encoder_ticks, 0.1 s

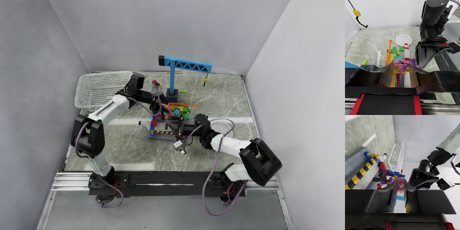R joints 37 79 29 37 -44 -100, 253 4 185, 14 98 -17, 0 17 98, 16. L joints -23 101 78 -17 70 38, 328 4 221, -13 -97 -21, -99 13 1, 45. Camera -150 -2 952, 50 -2 -86, 0 -100 2
2471,2951,2374,2472,1552,905,16,1786,3200,2938,1850,2844,2484,45

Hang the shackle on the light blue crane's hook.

2469,2955,2390,2446,1556,905,0,1786,3200,2938,1850,2844,2483,0
